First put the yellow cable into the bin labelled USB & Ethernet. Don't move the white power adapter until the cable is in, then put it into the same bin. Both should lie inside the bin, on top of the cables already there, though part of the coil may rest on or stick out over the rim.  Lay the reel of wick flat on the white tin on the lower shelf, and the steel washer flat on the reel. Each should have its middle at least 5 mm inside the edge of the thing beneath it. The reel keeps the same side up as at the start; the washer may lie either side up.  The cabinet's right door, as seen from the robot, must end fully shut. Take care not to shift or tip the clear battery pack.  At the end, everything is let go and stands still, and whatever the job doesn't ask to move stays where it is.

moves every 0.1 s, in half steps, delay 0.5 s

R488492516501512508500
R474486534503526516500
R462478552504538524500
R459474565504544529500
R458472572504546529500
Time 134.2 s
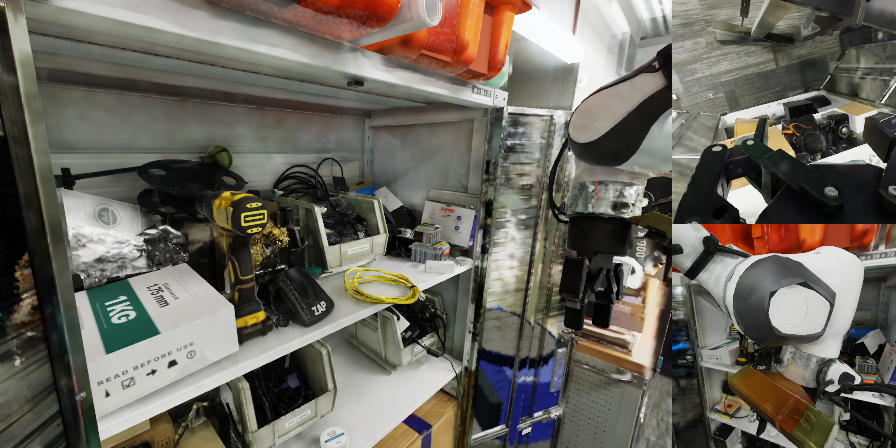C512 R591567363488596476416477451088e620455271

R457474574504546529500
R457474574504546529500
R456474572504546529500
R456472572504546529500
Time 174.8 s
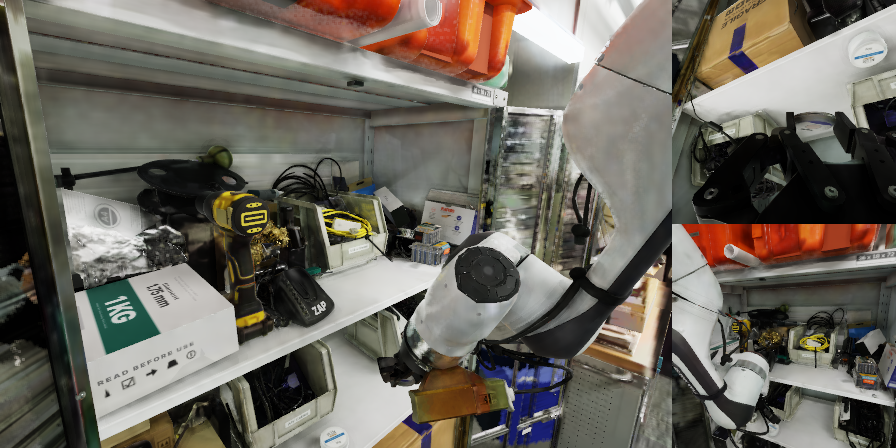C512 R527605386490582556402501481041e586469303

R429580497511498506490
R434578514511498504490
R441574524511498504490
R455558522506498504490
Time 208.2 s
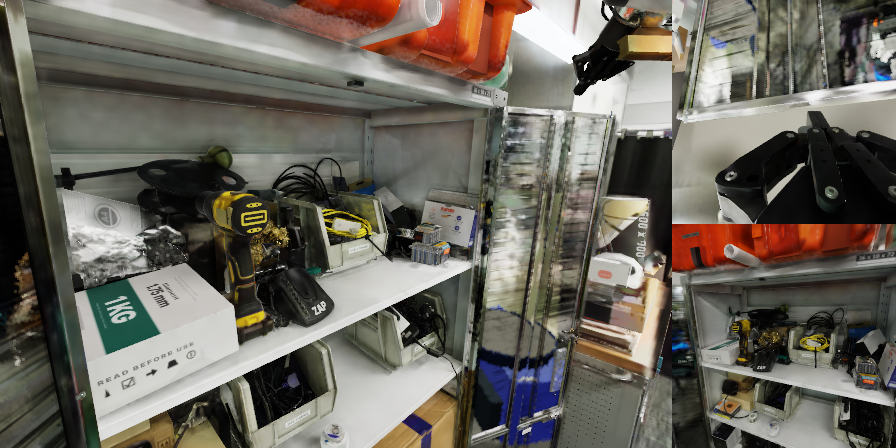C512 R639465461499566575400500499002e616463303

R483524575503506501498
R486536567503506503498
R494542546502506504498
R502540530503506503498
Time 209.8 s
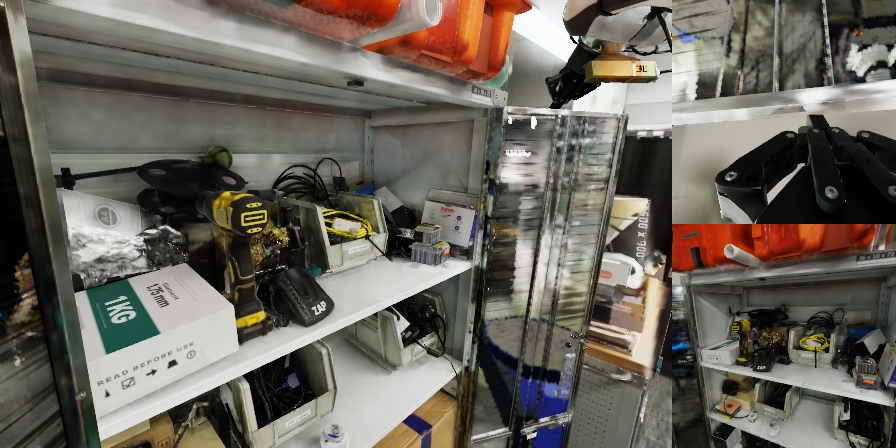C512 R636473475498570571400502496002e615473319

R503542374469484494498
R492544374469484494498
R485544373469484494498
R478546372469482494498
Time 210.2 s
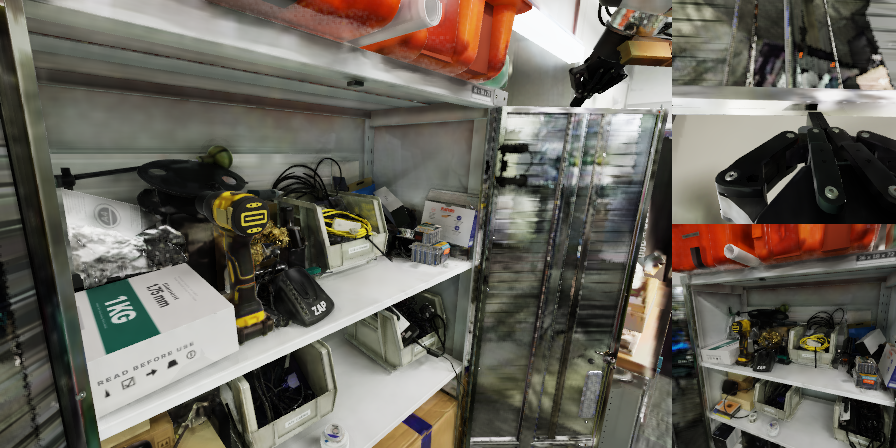C512 R640473459494579561400500490002e618468311

R481536403478488495498
R471522410484484494498
R463516407489482494498
R453516396490478493498
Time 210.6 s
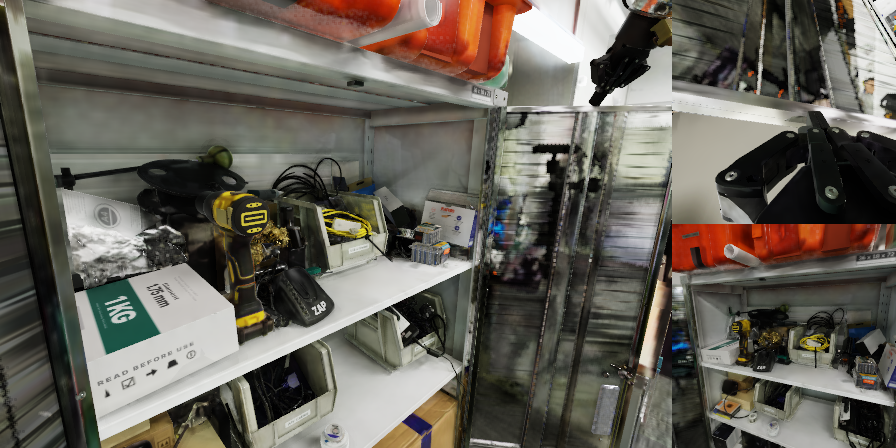C512 R640474445490586550402500482002e619463303

R463514412493482494498
R455514410494482496498
R448516409494480496499
R438518405495476494498
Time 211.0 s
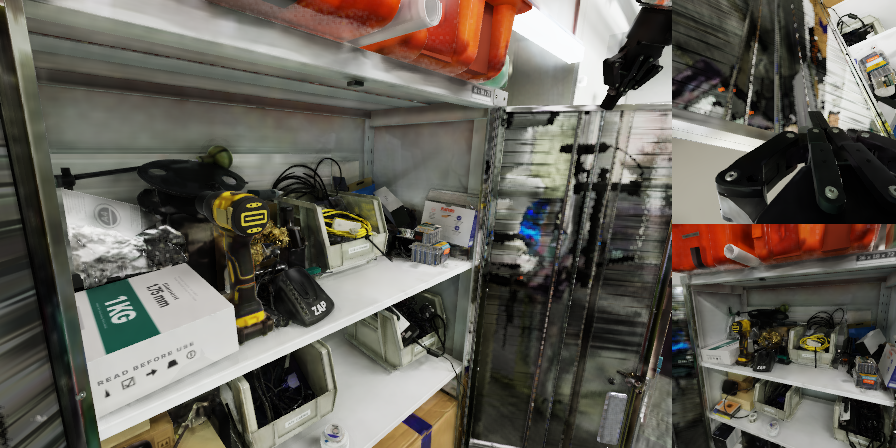C512 R637477434488590541403499475002e619461297

R448518418495480494498
R442518421498480495498
R437520423500478496498
R432522421500476496498
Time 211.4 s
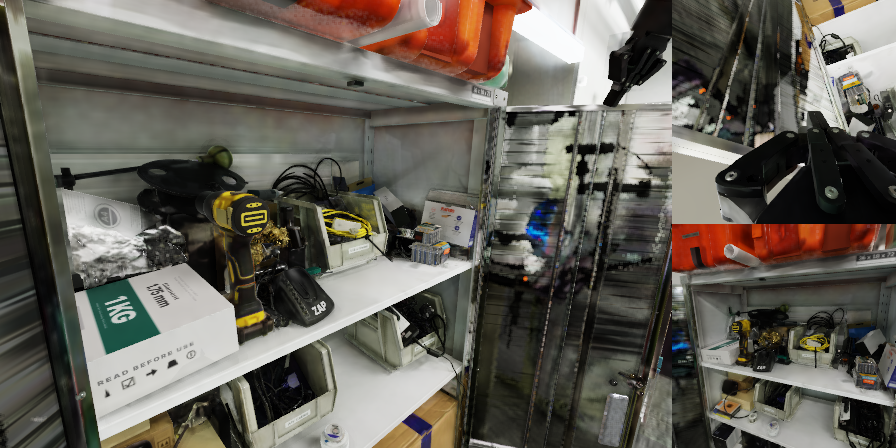C512 R630477423484592536407498464002e619458288

R423524425505474498498
R418524429511474500498
R419526436513476501498
R413530447518480505498
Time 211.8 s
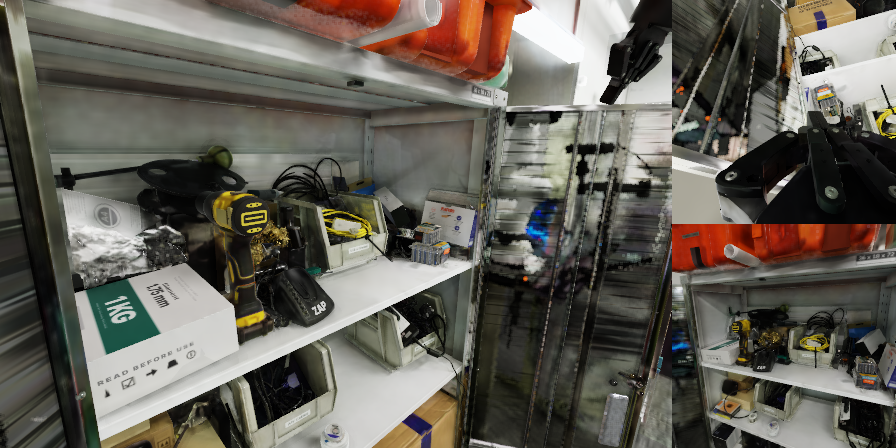C512 R622477416480592533411498454002e619456281

R409532458520484511498
R402536463524488514498
R427532469518492512498
R427534474518494512498
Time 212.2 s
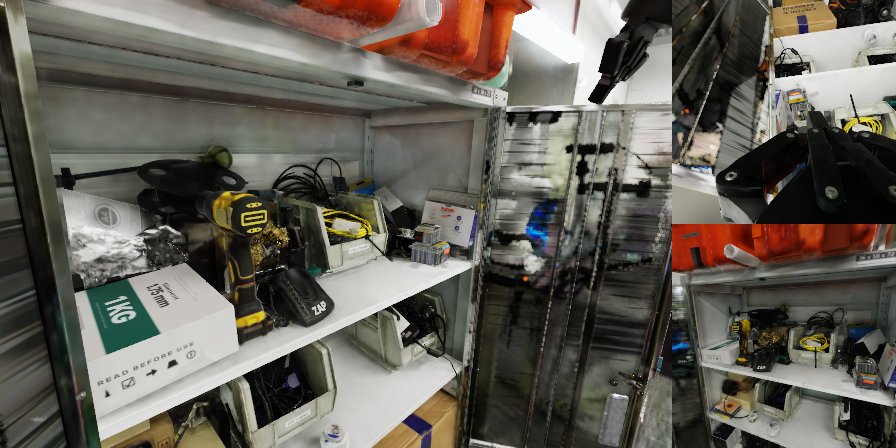C512 R609478407474591531419498441002e620455272

R422532482522496514498
R409534488523496516498
R424532486519498513498
R423534491520500515498
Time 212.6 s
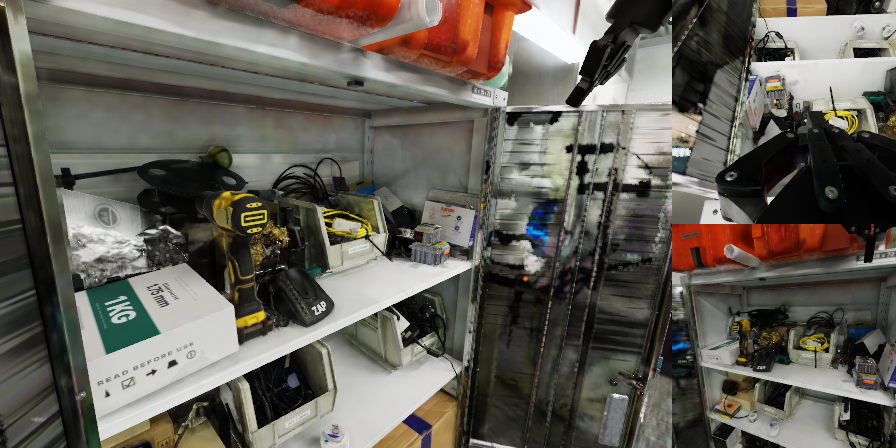C512 R597480404468588536424498435002e622455264

R420532498523502516498
R428530500523502516498
R425530503523500516498
R428528506523500516498
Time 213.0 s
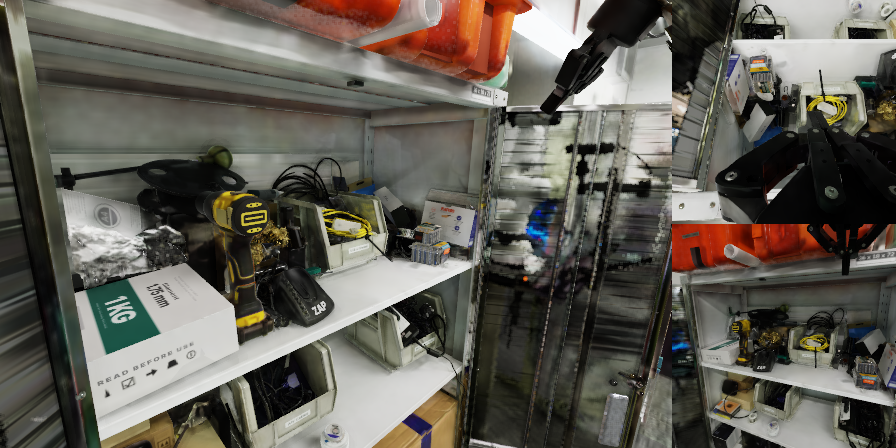C512 R584483404459581542426498432002e623456259

R444522503518502512498
R451520504514502507498
R458514508511502504498
R461512511511502504498
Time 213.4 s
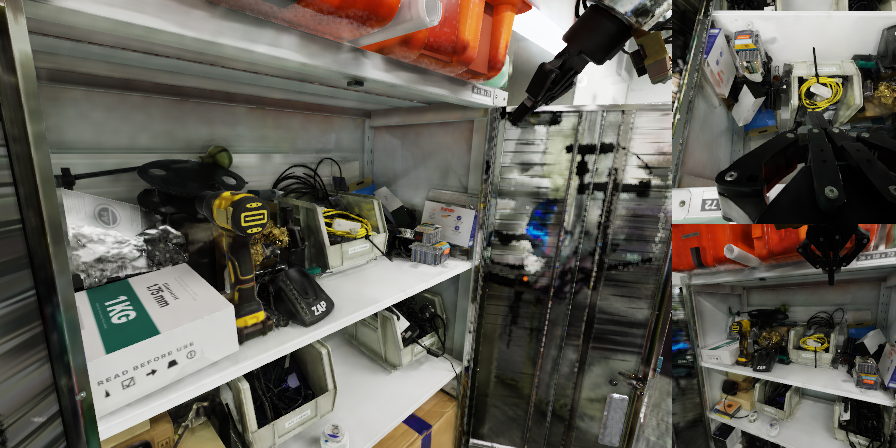C512 R574486406454574548426498432002e624456258

R464512512510502502498
R466512513509502500498
R470512511507502501498
R474510510507502501498
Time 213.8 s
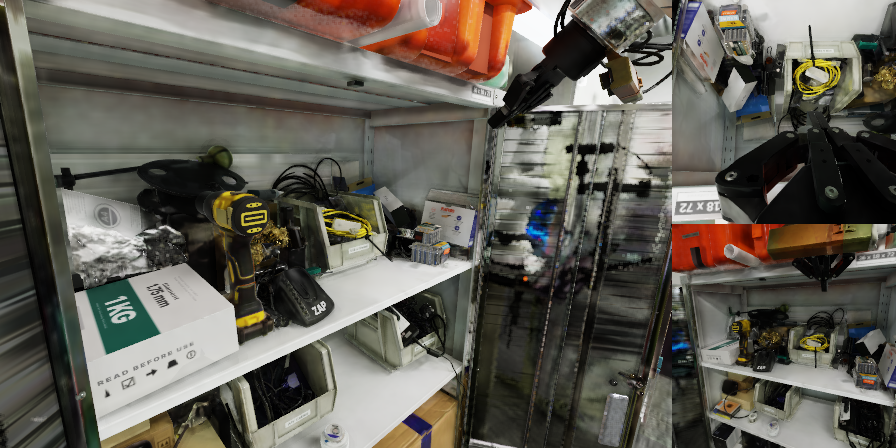C512 R566488408449568553426498432002e624456258

R475506509507500501498
R478504510507500501498
R476504511507500501498
R479502512506502499498
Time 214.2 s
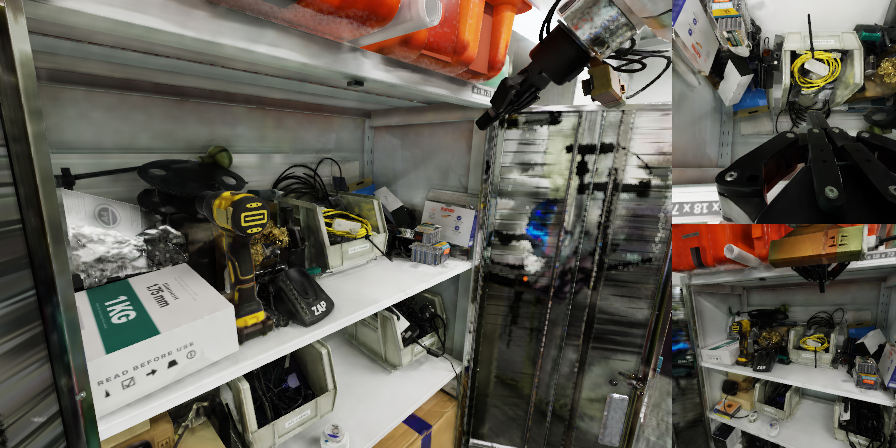C512 R561488411448565555426498432002e624456260

R484502509506502499498
R487500506
R489500505
R490498502
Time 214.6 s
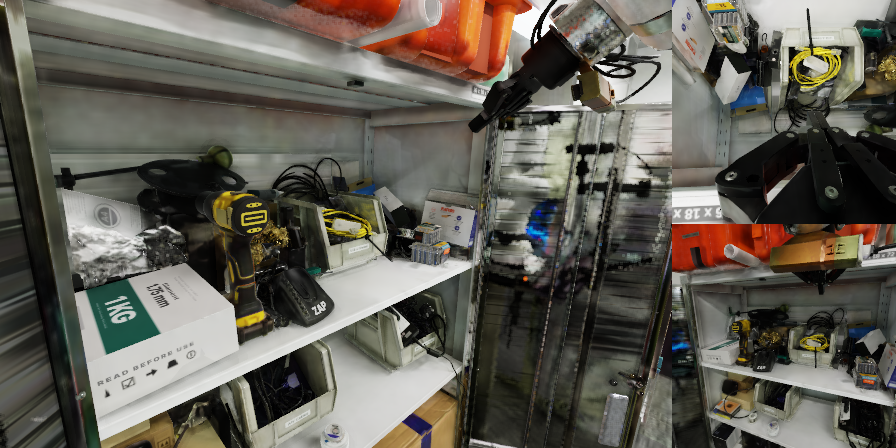C512 R559489412447564556427498432002e623455262

R490500502
R491502500
R495504498
R498506496
